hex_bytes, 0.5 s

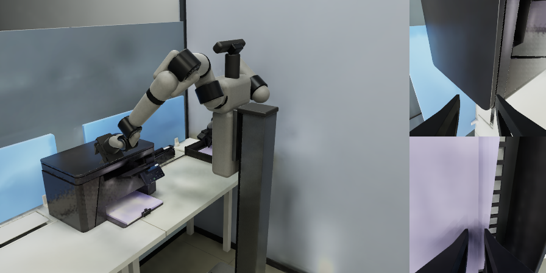R 20 809 2055, -17 98 13, -77 -22 61, 16. L -396 529 1221, -62 64 45, 52 77 -37, 36. Base. Camera 836, 0 34 94, 100 0 0

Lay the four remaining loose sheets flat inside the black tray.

85C8255328138297FBD3D800800800800800800950800800800
